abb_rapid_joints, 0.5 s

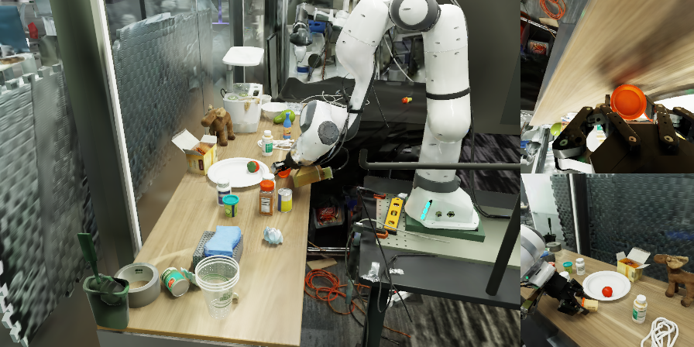R joints -3 13 7 -145 -109 143 150, 498 -46 22, 50 -51 -70, 72 69 1, 50. Camera 201 1320 769, 23 -85 -48, -96 -27 0
MoveAbsJ [-3.5,13.4,6.6,-145.4,-108.8,143.3,150.4], vmax, fine, tool0;
g_MoveTo 49.8;

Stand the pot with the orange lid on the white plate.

MoveAbsJ [-3.4,12.6,6.6,-145.9,-108.0,143.8,149.6], vmax, fine, tool0;
g_MoveTo 9.6;
